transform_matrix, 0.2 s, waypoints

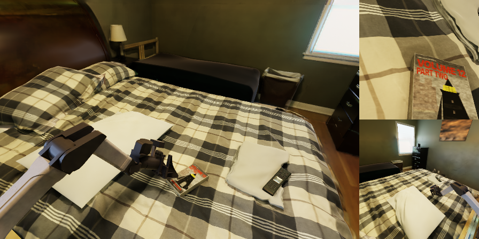R 582 -161 66, 71 -56 -44, -37 -82 44, 74. Camera 91 -438 728, 75 38 -54, 48 -88 5
matrix: 0.602 -0.373 0.706 0.582 0.144 -0.819 -0.555 -0.161 0.785 0.436 -0.440 0.066; gripper: 0.074

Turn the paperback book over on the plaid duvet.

matrix: 0.581 -0.399 0.710 0.578 0.072 -0.843 -0.533 -0.182 0.811 0.360 -0.461 0.063
